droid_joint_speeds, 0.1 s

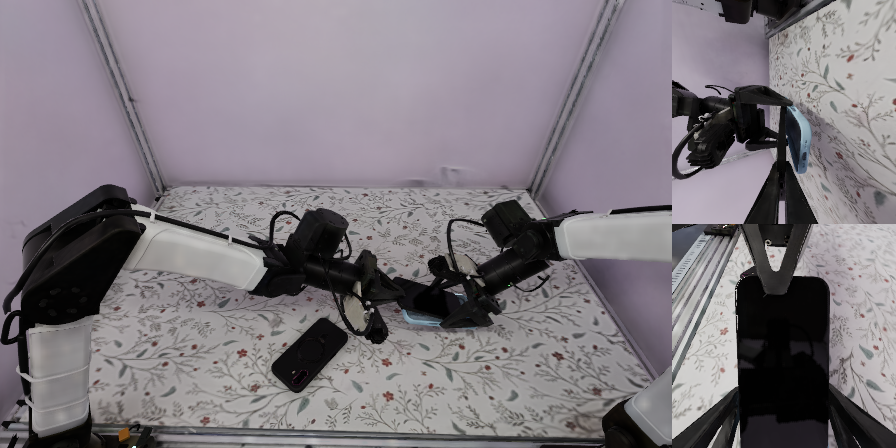R joints 20 91 50 -32 -45 -67, 245 -180 91, -5 73 -68, 100 7 1, 75. L joints -55 114 70 15 28 102, 234 -92 134, 4 -90 -43, -6 43 -90, 8. Camera -178 3 643, 76 2 -64, 2 -100 -1

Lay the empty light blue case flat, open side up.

[-0.02, 0.11, 0.13, 0.00, 0.05, -0.05, 0.63, 0.19, -0.14, -0.22, 0.09, 0.04, 0.01, 1.00]
